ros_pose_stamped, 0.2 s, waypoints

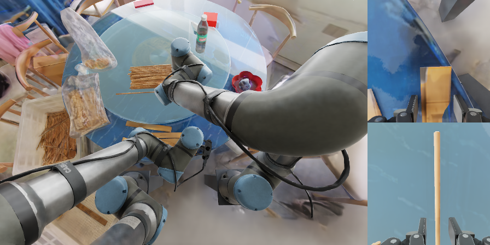R 515 4 62, 0 0 -100, -100 -3 0, 30. L 181 -32 11, 0 0 -100, -96 27 0, 46. Camera 69 -10 763, 34 0 -94, -1 -100 -1
right_pose: {position: {x: 0.5153, y: 0.0044, z: 0.0624}, orientation: {x: 0.718, y: -0.696, z: 0.003, w: 0.001}}
right_gripper: {position: 0.0299}
left_pose: {position: {x: 0.1811, y: -0.0319, z: 0.0115}, orientation: {x: 0.605, y: -0.796, z: -0.002, w: 0.001}}
left_gripper: {position: 0.0461}

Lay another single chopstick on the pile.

right_pose: {position: {x: 0.5139, y: 0.0038, z: 0.0464}, orientation: {x: 0.718, y: -0.696, z: 0.003, w: 0.003}}
right_gripper: {position: 0.0300}
left_pose: {position: {x: 0.1805, y: -0.0318, z: 0.0110}, orientation: {x: 0.601, y: -0.799, z: 0.000, w: -0.001}}
left_gripper: {position: 0.0459}
